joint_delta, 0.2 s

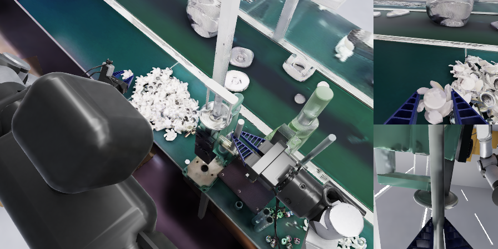R joints -28 -66 15 -96 -157 69 -4, 349 -113 420, 3 100 -4, -99 2 -13, 14. L joints -7 70 -60 -92 -63 55 -56, 395 467 77, 94 22 -27, 23 -97 -1, 43. Camera 46 -258 1062, 32 34 -88, 72 -69 0

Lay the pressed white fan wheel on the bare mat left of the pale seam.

R500500500500500500500486 L486486507557510480475497
